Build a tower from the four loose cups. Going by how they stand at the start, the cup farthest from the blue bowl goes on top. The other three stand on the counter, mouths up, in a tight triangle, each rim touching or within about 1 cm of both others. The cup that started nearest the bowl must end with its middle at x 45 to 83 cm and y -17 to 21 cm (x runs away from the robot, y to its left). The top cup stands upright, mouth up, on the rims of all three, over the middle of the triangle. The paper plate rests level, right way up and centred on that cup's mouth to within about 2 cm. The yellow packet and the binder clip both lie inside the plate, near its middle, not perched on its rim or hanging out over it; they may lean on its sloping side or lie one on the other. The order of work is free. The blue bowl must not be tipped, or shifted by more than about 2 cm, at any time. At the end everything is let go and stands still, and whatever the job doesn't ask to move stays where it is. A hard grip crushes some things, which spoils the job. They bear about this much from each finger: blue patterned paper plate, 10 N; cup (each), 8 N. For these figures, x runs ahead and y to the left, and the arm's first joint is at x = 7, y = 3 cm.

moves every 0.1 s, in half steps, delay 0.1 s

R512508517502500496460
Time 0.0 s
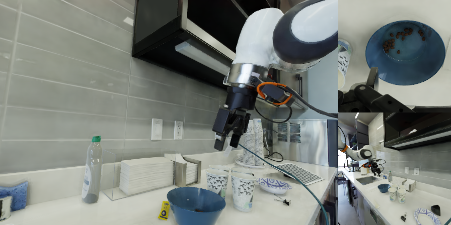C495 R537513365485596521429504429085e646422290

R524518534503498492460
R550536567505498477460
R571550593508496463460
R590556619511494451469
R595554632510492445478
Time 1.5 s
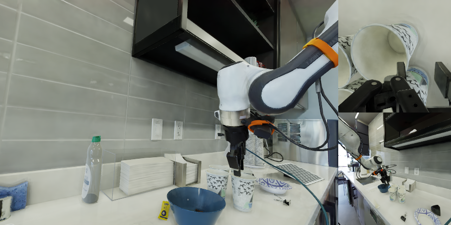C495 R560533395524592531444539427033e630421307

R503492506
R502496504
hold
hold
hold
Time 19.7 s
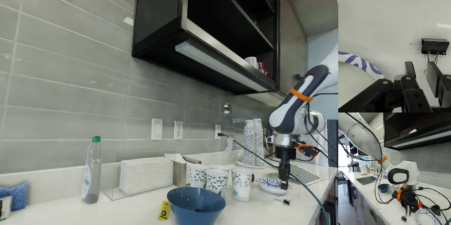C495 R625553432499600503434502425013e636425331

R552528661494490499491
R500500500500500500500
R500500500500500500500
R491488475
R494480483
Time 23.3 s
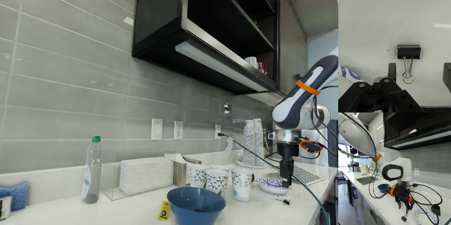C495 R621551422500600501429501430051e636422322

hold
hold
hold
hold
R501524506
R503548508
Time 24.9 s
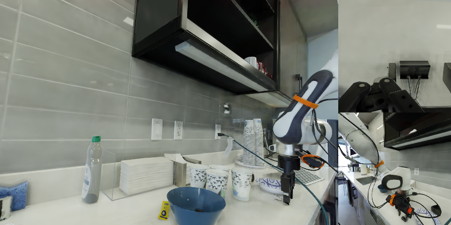C495 R622564422500600502429501430050e635425330

R499510508498498500493
R499510508
R501510508
R501508508
R499506510
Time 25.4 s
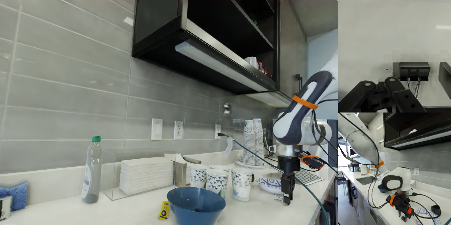C495 R622565422500600501429501430042e635425331

R499504508
R499502506
hold
R500498500500500502460
R500498498500500502460
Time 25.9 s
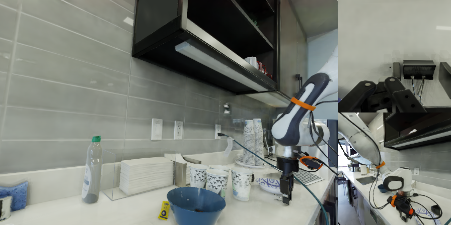C495 R622566423501600501429501429041e634426333

R500498496500500502461
R500498496500500502469
R500498496500502500469
R500498496500502500469
R500498496
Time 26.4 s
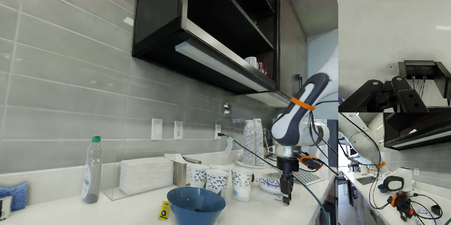C495 R622565423500600501430501429031e634426333

R500498496
R500498496
R500498496
R500498496
R500498496
R500498496
R500498496
R500498496
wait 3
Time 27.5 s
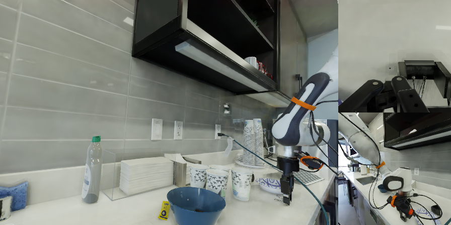C495 R622565423500600501429501430031e635425332

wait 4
R500480504
R501458508
R511434543500496500490
R523416576498492500490
R540420620498488500490
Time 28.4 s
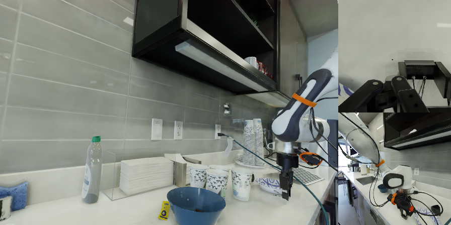C495 R622560425500600502429502430031e635425331

R555432651496484498490
R560478658494482499490
R558524660492482499490
R542570622492486499490
R526596586492490501490
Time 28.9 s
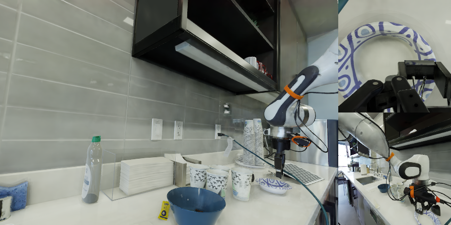C495 R630548448500600505434504425031e636428338

R514594549492492501490
R506580534494494501490
R505550528498494502490
R505528524
R504516522
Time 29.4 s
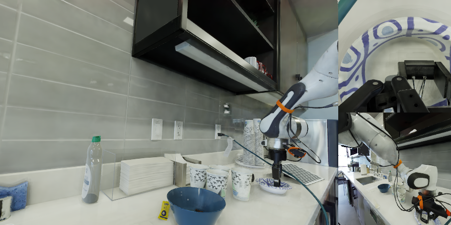C495 R632561454501600500436501423031e635435350

R504512520
R504512518
R506514517
R506514515
R505512511
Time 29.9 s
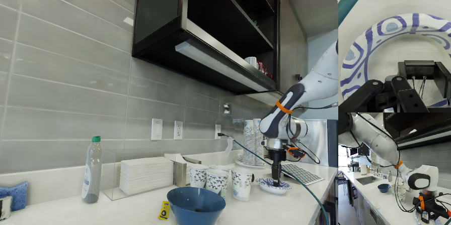C495 R632561455500600501437501422031e635436351

R501508508
R498502504
hold
R498496498
R498496496
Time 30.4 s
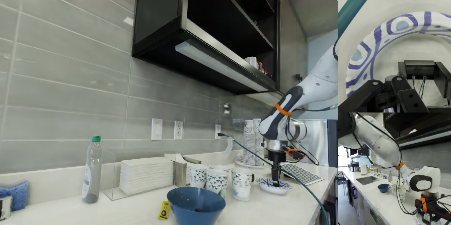C495 R633563457500600501438501422031e635437353

R498498496
R498498496
R498498496
R500498496
R500498496
R500498496
R500498496
R500498496
R500498496
R500498496
R500498496
R500498496
R500498496500500500514
R500498496500500500514
R500498496500500500514
R502500496500502500509
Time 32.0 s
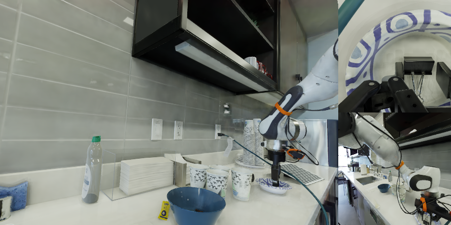C495 R632562457500600501438501422041e635437353

hold
hold
hold
hold
hold
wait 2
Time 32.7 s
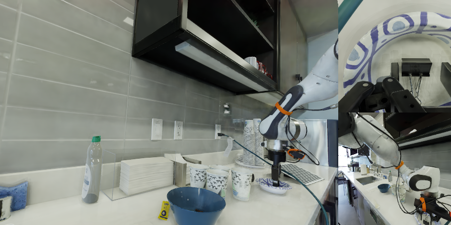C495 R632562456499600501437500422046e635437353

R500480502
R500458502
R494430499
R489410491
R457394477496502498500
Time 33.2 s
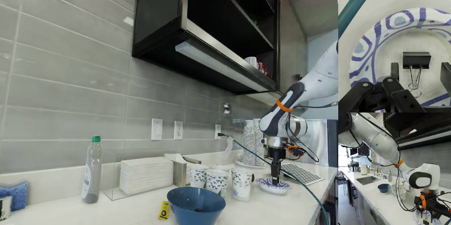C495 R632557457499600502437501423046e635435350

R428386466494504497500
R392398452493506495500
R373412444493508493500
R362436437493510493500
R362456433491512491500
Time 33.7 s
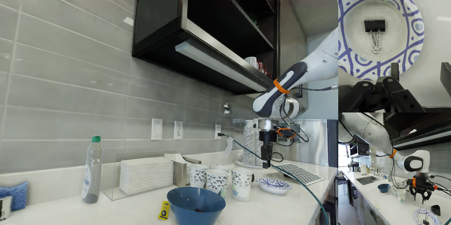C495 R611537449498600501433499426046e632429339

R363474429491514491500
R365482431493516491500
R366488433493516491500
R368492432493518489500
R366492435493520489500
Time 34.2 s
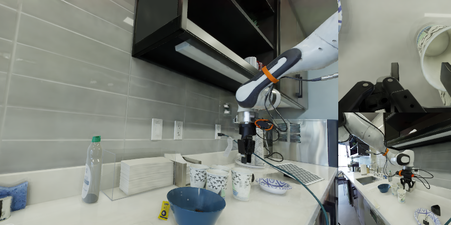C495 R585533437499600497426497432046e628427334

R364492439491520489500
R361492445491522489500
R358496452491524489500
R352504456490526487500
R348510459488526487500
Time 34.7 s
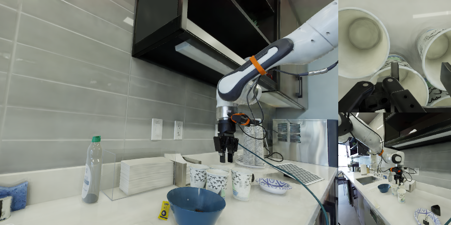C495 R557531422501600492417496444046e621428333

R345514461488528487500
R345518465487530487500
R343522465487534487500
R341524466487536487500
R339534464485536488500
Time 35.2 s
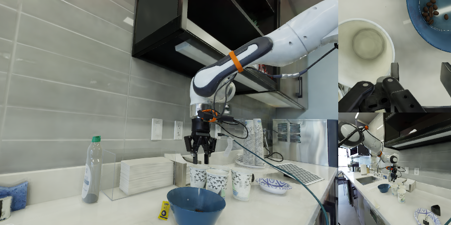C495 R528532410504599485408498461046e610434339

R339544462485536490500
R358560470485532492500
R378572475487528491500
R418572489489518493500
R450564500491512493500
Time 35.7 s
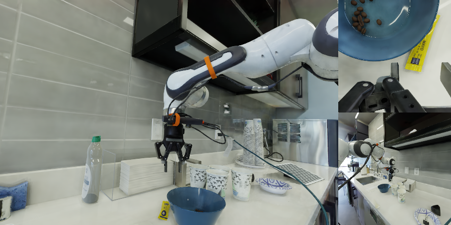C495 R503539401504598478402499480046e596446345

R475542507493506495500
R487522510496504496500
R493510507
R494504505
R496506504
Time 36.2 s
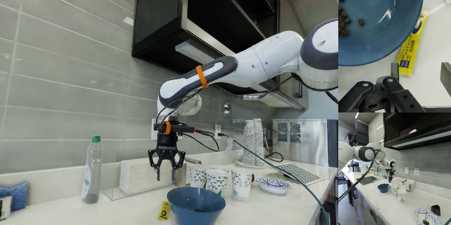C495 R498545401504597477401500483046e591452348

R498508502
R496508502
R496508502
R496506502
hold
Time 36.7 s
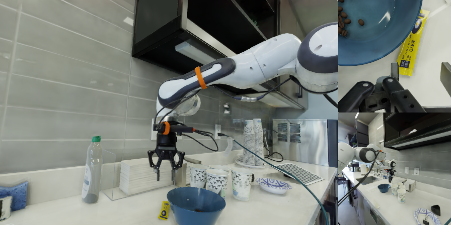C495 R498546401505597475401501484046e590454349

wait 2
R504498500
R504498500
R504498500
R504498500
R504498500
R504498500
R504498498
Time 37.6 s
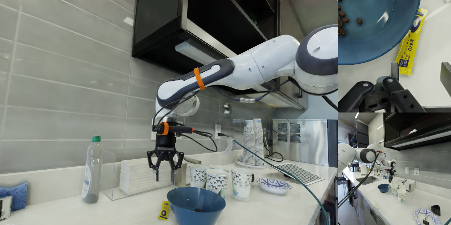C495 R498546401505597475401501484046e590455349

R504498498
R502498498
R502498498
R504498498
R504498498
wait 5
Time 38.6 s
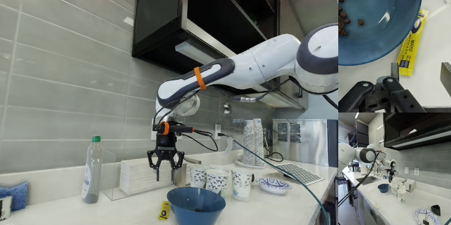C495 R498546401505597475401501484046e590454349

hold
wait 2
R501520506494502501500
R505538509488506499500
R508566515482508498500
R508588519475510497500
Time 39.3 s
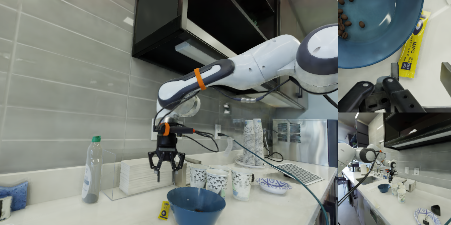C495 R499548401505596473401501486046e590455349

R502584514480508498500
R493572509486504500500
R488558501492500501500
R483548496
R482538498
